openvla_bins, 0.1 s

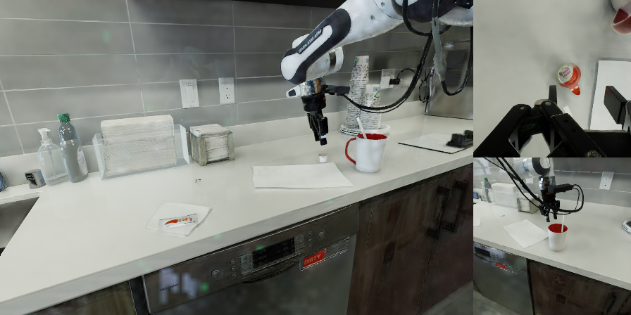R 300 -62 887, 27 92 30, 1 31 -95, 53. Camera 314, -5 -95 -31

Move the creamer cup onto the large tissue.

128 128 128 128 128 128 154
